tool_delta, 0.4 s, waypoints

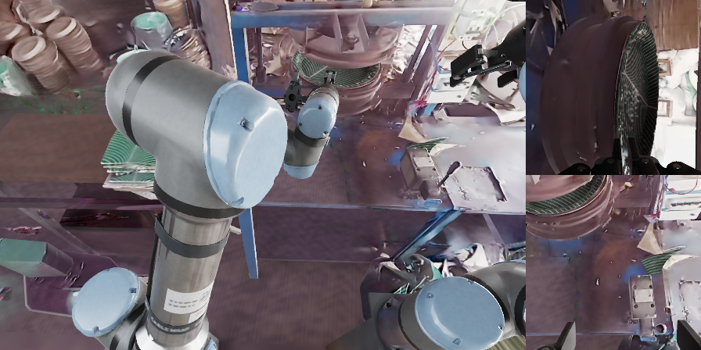R 407 345 469, 2 89 46, 100 1 -5, 88. L 185 533 707, 27 41 87, 13 -91 39, 10. Camera 783, -1 81 59, 100 2 0

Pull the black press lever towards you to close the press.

R496505507502498491499 L504500480500500500499
